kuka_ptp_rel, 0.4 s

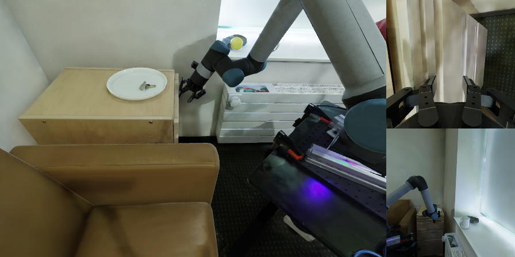R joints -191 -35 105 -176 -65 34, 671 112 -33, 32 37 -87, -57 -65 -49, 42. Camera 110 630 516, 49 -51 -71, -69 -72 5

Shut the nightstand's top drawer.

PTP_REL {A1 -2.55, A2 -9.71, A3 4.01, A4 9.71, A5 -3.33, A6 -4.24}
GRIP(41.7)
